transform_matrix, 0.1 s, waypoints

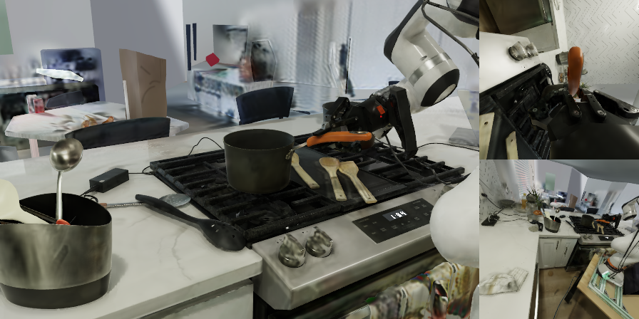R 324 -315 195, 70 66 -29, 31 9 95, 22. Camera 211 624 459, 29 -90 -32, -95 -31 0
matrix: -0.649 0.307 0.696 0.324 0.748 0.090 0.658 -0.315 0.139 0.947 -0.289 0.195; gripper: 0.022

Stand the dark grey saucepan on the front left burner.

matrix: -0.671 0.292 0.682 0.305 0.729 0.086 0.679 -0.313 0.139 0.953 -0.271 0.161; gripper: 0.000
